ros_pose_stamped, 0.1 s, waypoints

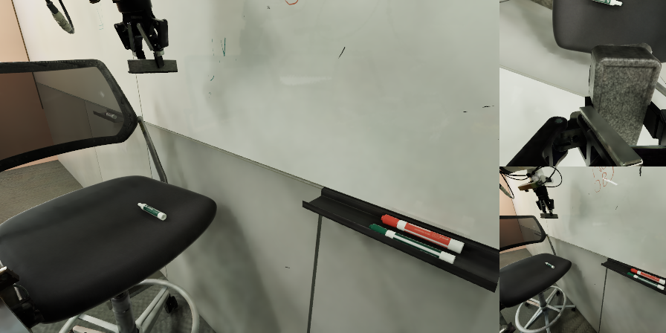R 619 251 280, 22 4 -97, -21 98 0, 50. Camera 163 -375 301, 75 54 -38, 58 -81 -1
pose: {position: {x: 0.6185, y: 0.2509, z: 0.2797}, orientation: {x: -0.105, y: 0.988, z: 0.010, w: 0.113}}
gripper: {position: 0.0505}

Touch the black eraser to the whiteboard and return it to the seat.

pose: {position: {x: 0.5903, y: 0.2619, z: 0.2466}, orientation: {x: -0.177, y: 0.977, z: 0.026, w: 0.118}}
gripper: {position: 0.0103}
